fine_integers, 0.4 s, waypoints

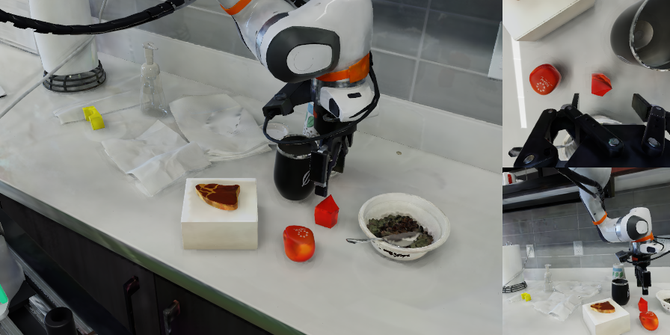R 540 -285 91, 0 0 -100, 95 31 0, 76. Camera -157 -792 687, 58 59 -55, 72 -70 1
53989,-28485,9147,18428,25393,-3,7602

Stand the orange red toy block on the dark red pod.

54067,-28433,8945,18455,25405,-52,7578
